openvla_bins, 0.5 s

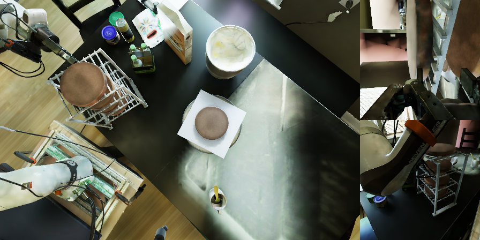R -393 -212 654, 78 63 7, -11 2 99, 55. Camera 968, -4 -11 -99

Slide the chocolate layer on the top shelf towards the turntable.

140 148 126 128 129 127 158
